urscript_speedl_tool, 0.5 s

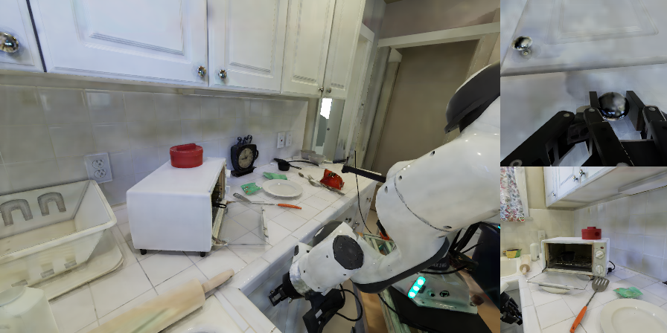R 106 583 470, -32 86 39, -78 -1 -63, 32. Camera 447, 1 32 95, 100 -5 0

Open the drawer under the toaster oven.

speedl(in_tool([0.119, -0.013, -0.068, 0.00, 0.23, 0.00]), a=5)
rq_move(254)
